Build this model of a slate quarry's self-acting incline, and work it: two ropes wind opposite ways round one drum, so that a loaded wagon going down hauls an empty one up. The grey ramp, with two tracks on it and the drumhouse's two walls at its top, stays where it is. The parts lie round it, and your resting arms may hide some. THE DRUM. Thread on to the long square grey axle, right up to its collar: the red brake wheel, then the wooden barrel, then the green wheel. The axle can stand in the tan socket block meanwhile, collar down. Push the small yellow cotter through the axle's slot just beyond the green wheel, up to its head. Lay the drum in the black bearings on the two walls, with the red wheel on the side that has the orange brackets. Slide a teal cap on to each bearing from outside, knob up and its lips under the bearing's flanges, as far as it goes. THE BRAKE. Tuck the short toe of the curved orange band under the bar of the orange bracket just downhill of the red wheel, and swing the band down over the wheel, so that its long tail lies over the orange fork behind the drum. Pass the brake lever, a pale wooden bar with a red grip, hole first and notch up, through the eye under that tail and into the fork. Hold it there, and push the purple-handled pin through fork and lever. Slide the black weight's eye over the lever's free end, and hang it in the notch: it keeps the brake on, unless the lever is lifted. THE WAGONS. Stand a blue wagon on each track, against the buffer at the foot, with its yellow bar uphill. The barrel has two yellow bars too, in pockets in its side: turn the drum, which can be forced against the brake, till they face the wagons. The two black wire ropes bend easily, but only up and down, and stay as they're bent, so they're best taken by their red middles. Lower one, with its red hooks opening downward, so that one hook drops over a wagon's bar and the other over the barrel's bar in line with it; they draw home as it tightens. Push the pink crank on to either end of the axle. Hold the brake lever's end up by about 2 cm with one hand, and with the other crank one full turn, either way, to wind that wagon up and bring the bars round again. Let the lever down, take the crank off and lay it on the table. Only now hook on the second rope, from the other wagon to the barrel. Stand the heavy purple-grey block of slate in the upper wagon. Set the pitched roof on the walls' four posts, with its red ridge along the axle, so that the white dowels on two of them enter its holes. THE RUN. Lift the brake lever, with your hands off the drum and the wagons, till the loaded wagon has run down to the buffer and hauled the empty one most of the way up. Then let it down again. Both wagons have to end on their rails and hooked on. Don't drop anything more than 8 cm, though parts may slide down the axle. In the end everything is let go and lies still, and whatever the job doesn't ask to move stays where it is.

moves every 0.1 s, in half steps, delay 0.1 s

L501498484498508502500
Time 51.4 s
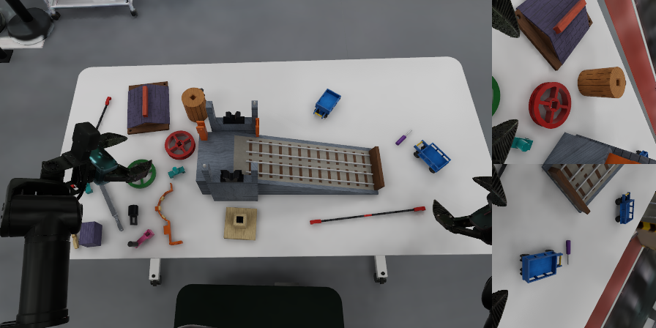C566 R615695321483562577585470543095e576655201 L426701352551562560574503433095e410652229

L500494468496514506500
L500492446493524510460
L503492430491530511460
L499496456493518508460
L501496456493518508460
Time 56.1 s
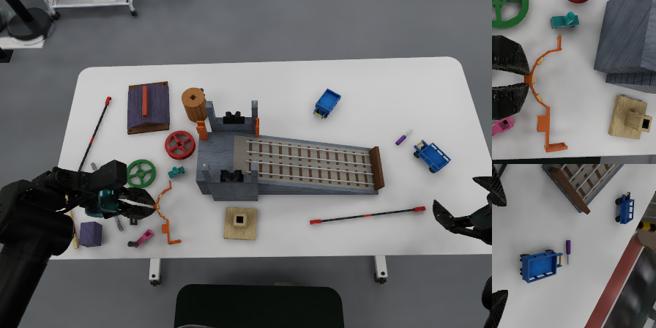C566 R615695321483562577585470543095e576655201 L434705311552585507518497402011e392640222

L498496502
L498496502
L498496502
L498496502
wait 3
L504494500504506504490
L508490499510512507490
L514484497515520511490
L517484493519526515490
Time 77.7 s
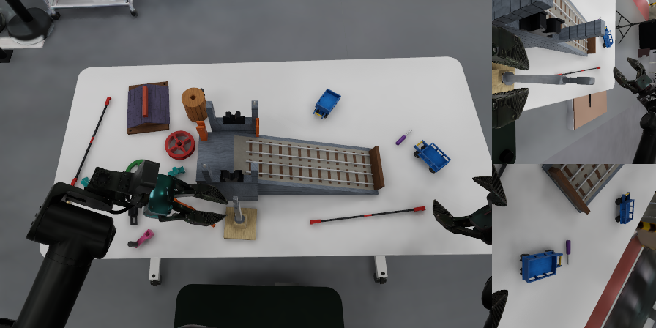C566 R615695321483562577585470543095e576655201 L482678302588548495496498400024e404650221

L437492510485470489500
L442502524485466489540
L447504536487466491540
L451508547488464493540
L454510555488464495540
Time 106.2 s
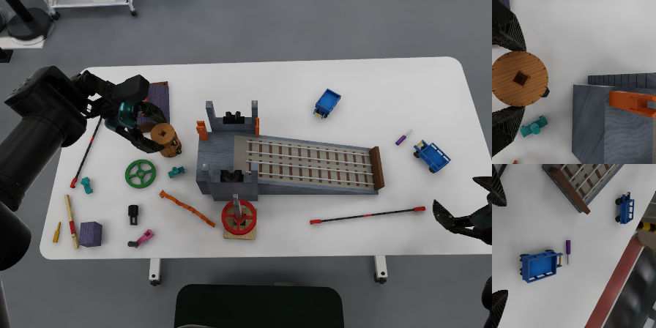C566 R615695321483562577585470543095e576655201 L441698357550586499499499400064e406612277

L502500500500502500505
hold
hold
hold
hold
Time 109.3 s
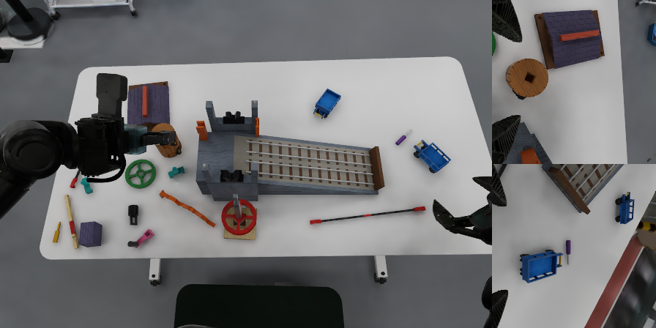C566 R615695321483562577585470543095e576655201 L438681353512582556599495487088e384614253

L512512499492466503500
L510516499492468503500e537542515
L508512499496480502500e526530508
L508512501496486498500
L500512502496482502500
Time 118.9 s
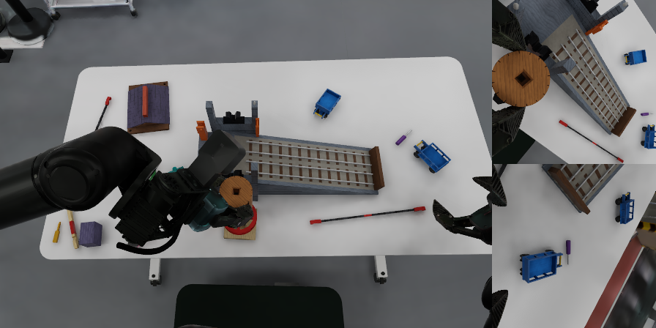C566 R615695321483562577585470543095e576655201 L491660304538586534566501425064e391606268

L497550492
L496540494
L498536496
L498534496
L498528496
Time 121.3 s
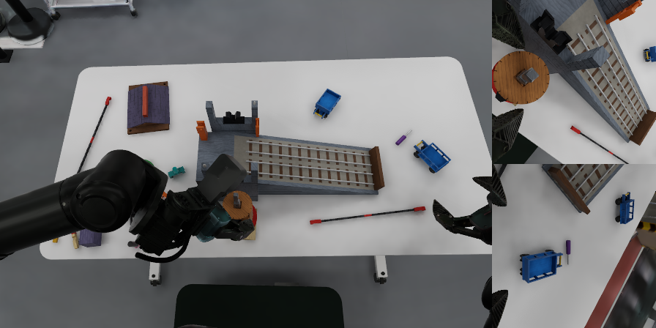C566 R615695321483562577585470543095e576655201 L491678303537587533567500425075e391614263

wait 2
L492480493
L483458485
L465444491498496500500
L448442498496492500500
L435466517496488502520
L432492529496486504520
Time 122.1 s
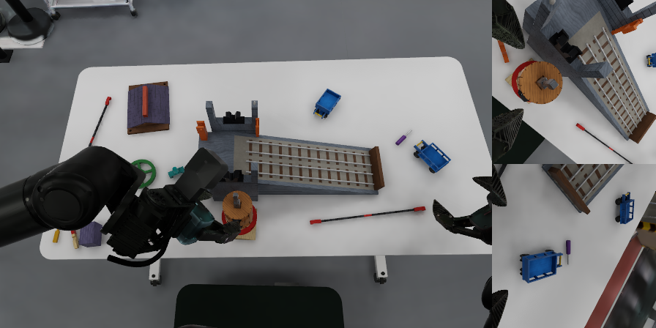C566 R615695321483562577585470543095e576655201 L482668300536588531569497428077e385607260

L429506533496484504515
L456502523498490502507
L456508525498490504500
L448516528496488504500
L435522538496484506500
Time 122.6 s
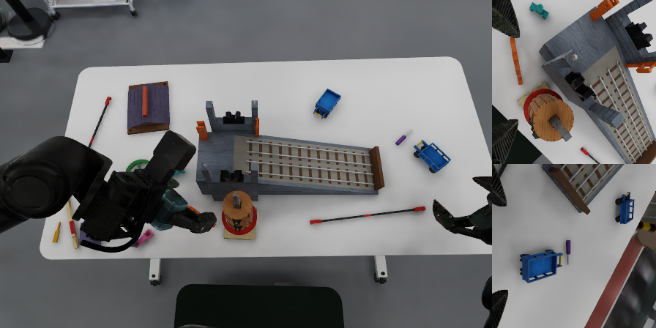C566 R615695321483562577585470543095e576655201 L469670306531590531577496436095e380603254

L456514525498490504500
L458516523498490504500
L448522530498486504500
L437526536498484504500
L458518523498490502500
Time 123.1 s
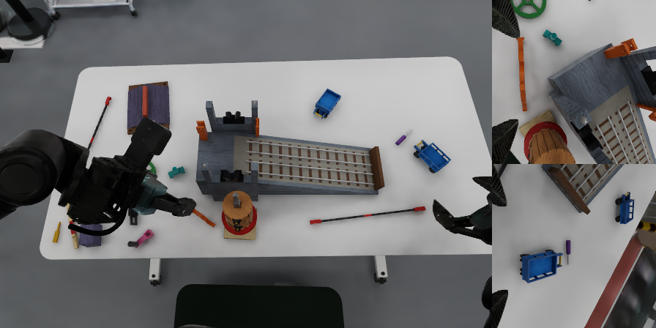C566 R615695321483562577585470543095e576655201 L456675313524592531583497445095e378601251

L458518523500490504500
L450524531500488504500
L439530534498484504500
L458520521498490502500
L460522521498490502500
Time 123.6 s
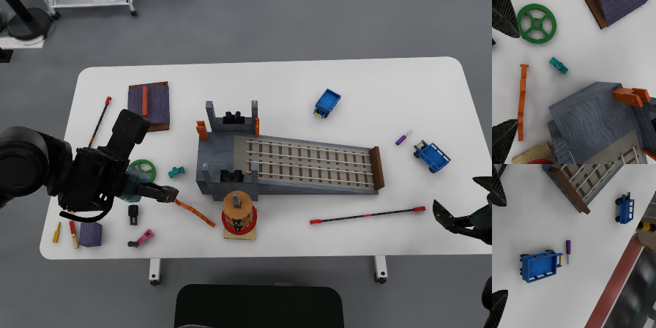C566 R615695321483562577585470543095e576655201 L444680320519593532589498454095e377601249

L450530531500486504500
L441536534500484504500
L465524520498490502500
L465526520498490502500e504516500
L458536527500488502500
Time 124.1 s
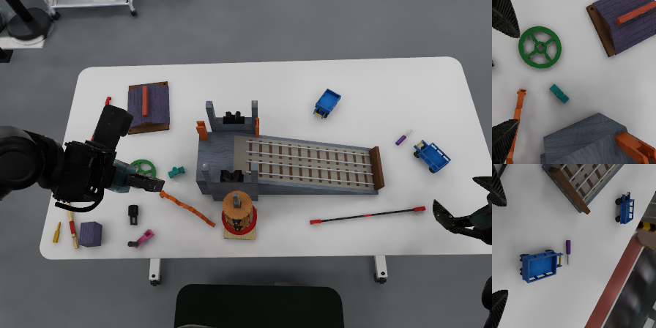C566 R615695321483562577585470543095e576655201 L433687326513594533593500464095e377602249

L454540529500486502500
L473524520500492500500
L481522517500494500500
L481526517500494500500
L483528513500494500500
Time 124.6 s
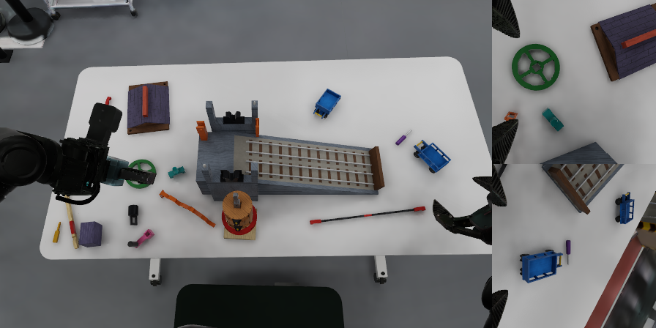C566 R615695321483562577585470543095e576655201 L425693331510594534596501471095e378605249

L485522511500494500500
L489518507
L494510506
L498510504500498500500
L498512506
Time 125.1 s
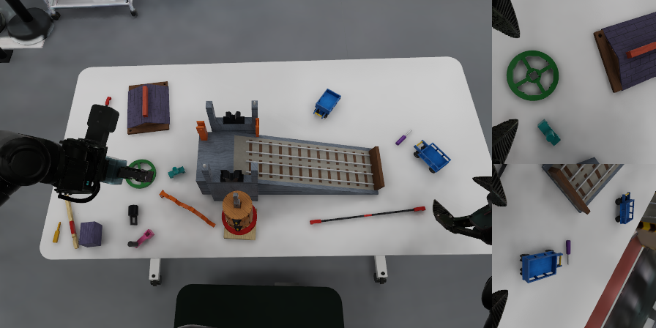C566 R615695321483562577585470543095e576655201 L421698334509594534597500475095e379607250

L496514506500496500500
L496514506
L496514504
L498508502
hold
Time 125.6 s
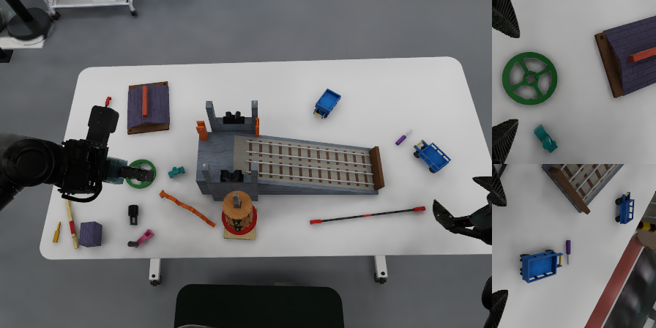C566 R615695321483562577585470543095e576655201 L420701335508594534597500477095e380608251

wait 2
L502518506
L501536510
L504546506
L504546506
L504538506
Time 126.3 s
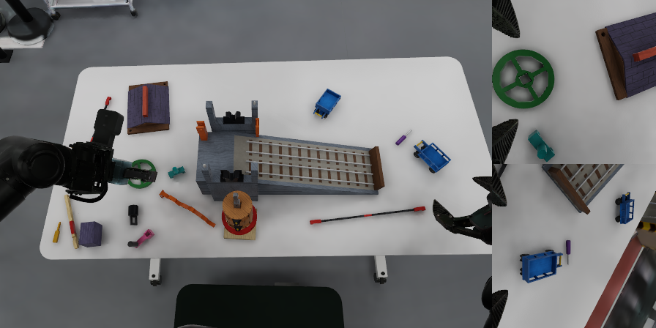C566 R615695321483562577585470543095e576655201 L421708337508594534597500477095e382611252

L502530504498498500500
L502522506
L502520506
L500512502500500500460
L500506500500500500460
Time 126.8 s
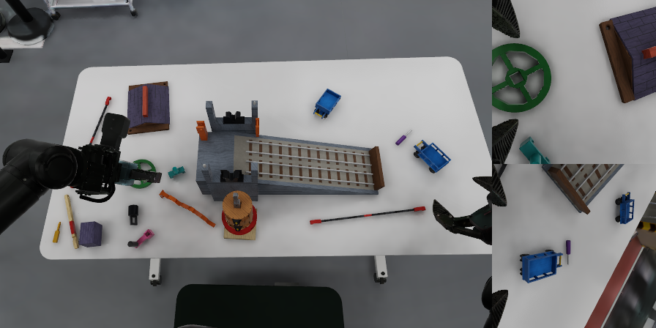C566 R615695321483562577585470543095e576655201 L421715338508594534598500478093e384614254

L500502500500500500460
L500502500500500500460
L500500500500500500460
L500500500500500500460
L500488500
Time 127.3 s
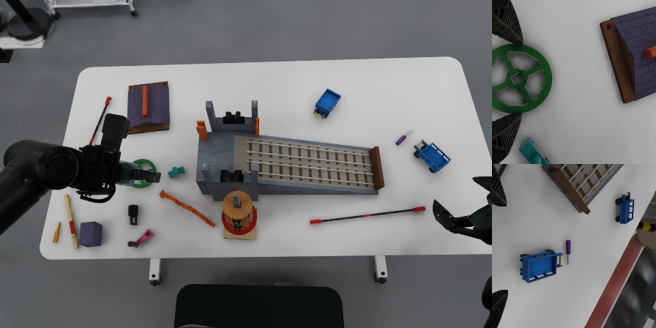C566 R615695321483562577585470543095e576655201 L421715338508594534598500478083e384614254

L500474500
L500456502
L498444506
L499450508
L499460508
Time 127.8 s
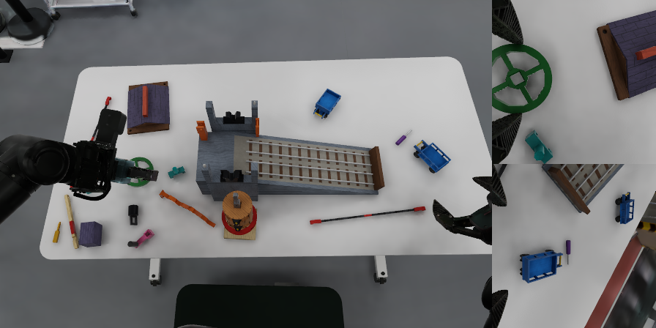C566 R615695321483562577585470543095e576655201 L421708337508594533598500478083e383612253

L502478506
L500488504
L500494502
L500494502
L500494504
L500494504
L500496502
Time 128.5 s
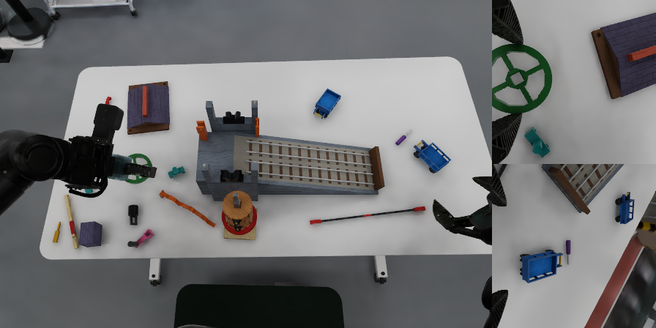C566 R615695321483562577585470543095e576655201 L421704338508594533597500478083e382610253

hold
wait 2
L512482499500502500490
L526464496500504498490
L544438495502508496490
L553424492504508496490
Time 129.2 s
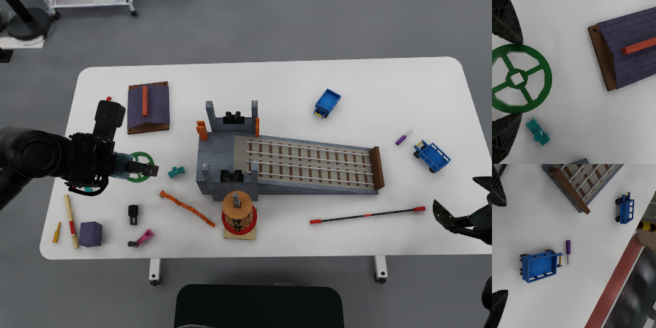C566 R615695321483562577585470543095e576655201 L425699337509594533597499476083e382609254

L561414490504510494490
L563414486504510494490
L565412487506510494490
L567414483506510494490
L566416481506512494490
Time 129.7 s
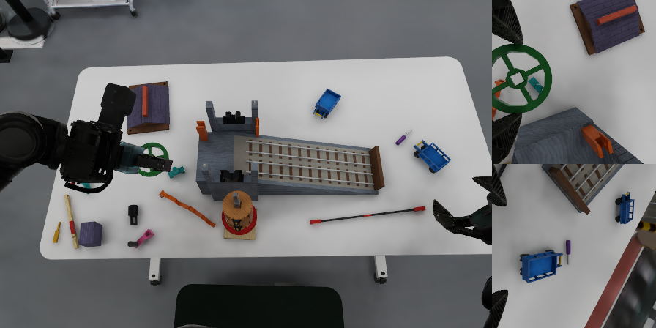C566 R615695321483562577585470543095e576655201 L441678333516592535595496468083e381605254

L568418479504512494490
L570422475504512496490e513496521
L578426471504514496490
L574444469502514496490
L564458472502510498490
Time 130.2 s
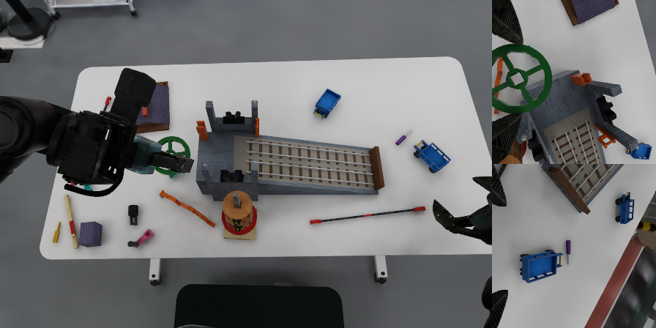C566 R615695321483562577585470543095e576655201 L458658326523590536591494458083e382602258

L560468470502510498490
L563476466500510500490
L563482464498510502490
L565486460498512502490
L563492458498510504490
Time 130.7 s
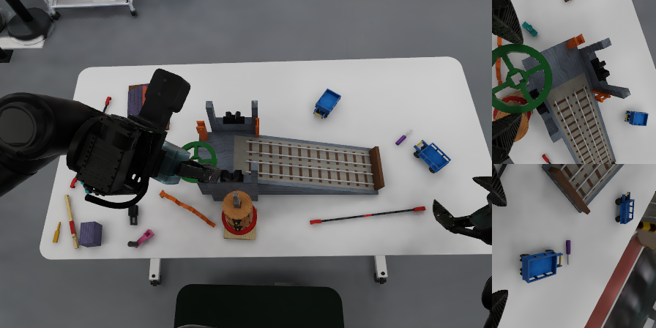C566 R615695321483562577585470543095e576655201 L473651318526590535587494451083e387601265

L561498458496508504490e528480536
L555502460494508504490e526472534
L530500478498506504490
L523508482498504506490
L524514480495502508490
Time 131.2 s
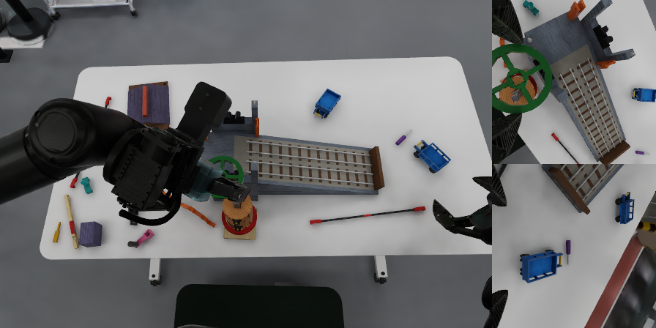C566 R615695321483562577585470543095e576655201 L485650310525592531584495447083e393598272

L526514476494504506490e519470521
L519512483496502504490e511460517
L509508491500502506490
L507506492
L506508494498500502490
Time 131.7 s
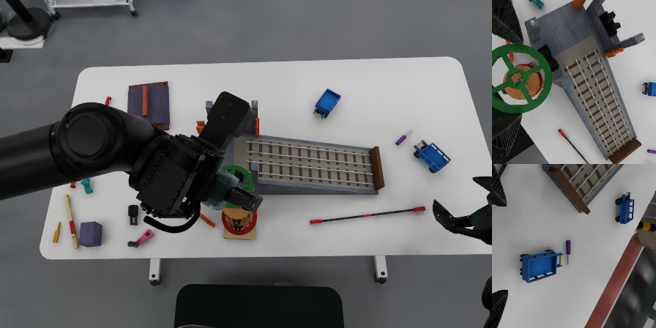C566 R615695321483562577585470543095e576655201 L490653306521594527584497445083e397594276

L506512494498500504490e507472509
L507516492496500506490e511466513
L502512496500500506490
L504510496
L502506496
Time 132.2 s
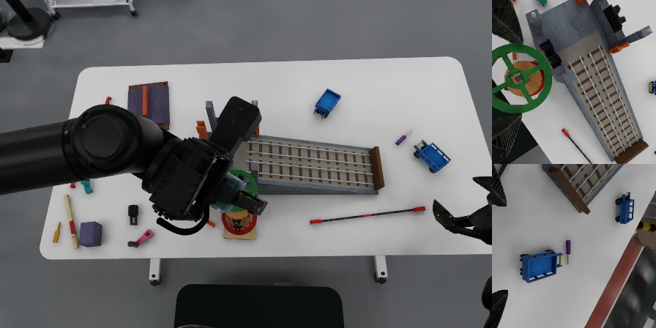C566 R615695321483562577585470543095e576655201 L491655305518595526584498446083e399590278

L500504498e504486502
L500504500e502486502
hold
hold
hold
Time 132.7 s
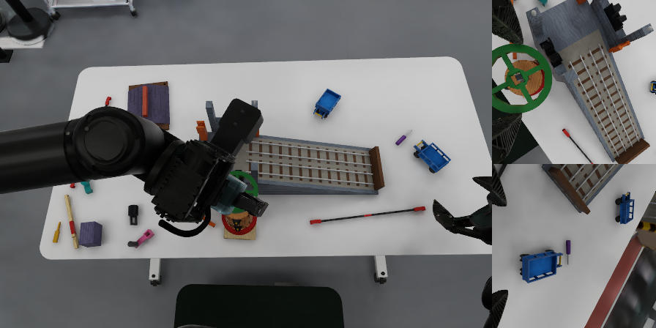C566 R615695321483562577585470543095e576655201 L491655304518595526584499446083e399589278

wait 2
L498510502498498500490
L498518502
L498522500
L498522498e498494498
L498522498e498490500
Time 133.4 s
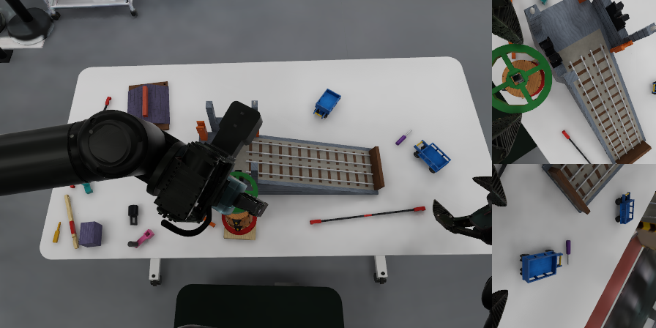C566 R615695321483562577585470543095e576655201 L491659305518595525584498446083e399590278

L496518500
L498530496
L498540496
L499530492
L498524494
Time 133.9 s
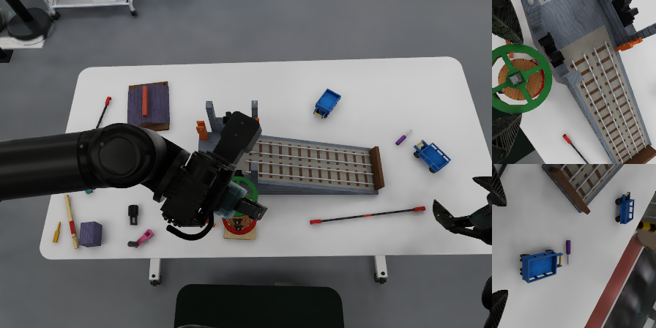C566 R615695321483562577585470543095e576655201 L491665305518595525584498446083e399591278

L500524498
L498520496
L500516496
L500518498
L500518496
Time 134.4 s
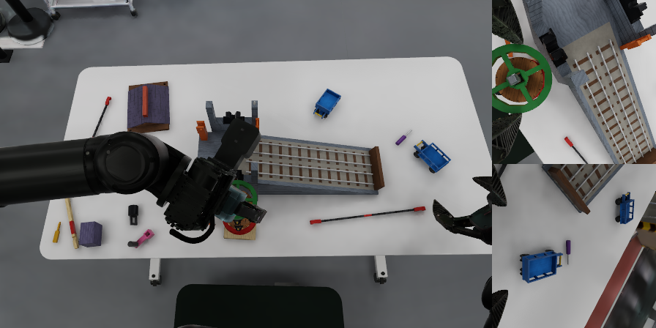C566 R615695321483562577585470543095e576655201 L491670305518595525584498446083e399593278

L500516496
L500516496
L500516498
L500516498
L500510498
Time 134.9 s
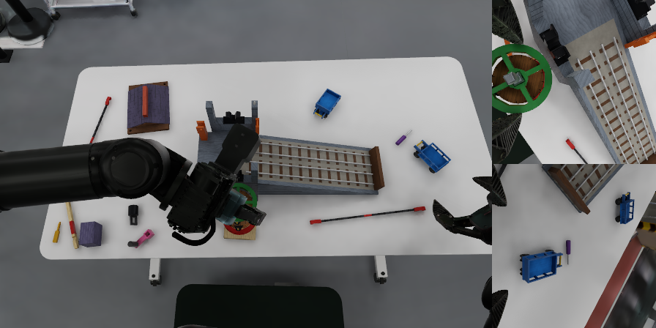C566 R615695321483562577585470543095e576655201 L491673305518595525584498446083e399595278

L500504498
hold
hold
R476496494500496502500 L502502498500498500514
R453492489498492506500 L500502498500498500512
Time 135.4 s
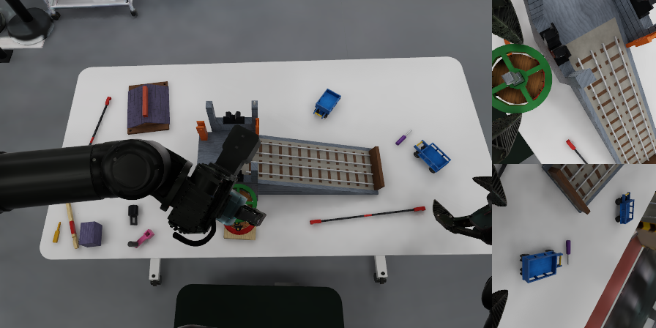C566 R615694321483562576585470543095e576655200 L491674305518595525585498447083e399595278

R433490483497488508500e511488465 L496484494500500500511
R429488483498488506500e519484457 L495468490500500500506
R429492479496486506500 L494460494
R453496489498492504500 L496474498
R455494487498494504489 L494476498504504496500
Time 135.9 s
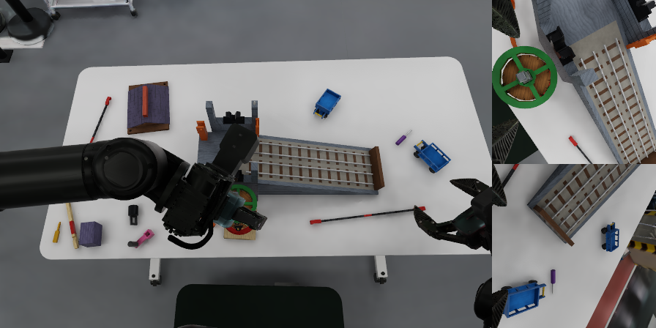C566 R600692317473562573582476551095e577653194 L490670302518595525585498447095e398593277

R439492484498492506489e516482467 L492472495504508494500
R427488481497490508490e523478464 L490466497507508492500
R451496482498492504495 L494474500506504494500
R449494484500492504500 L490480501507508492500
R437490482498492506500e508488476 L486482499509514489500
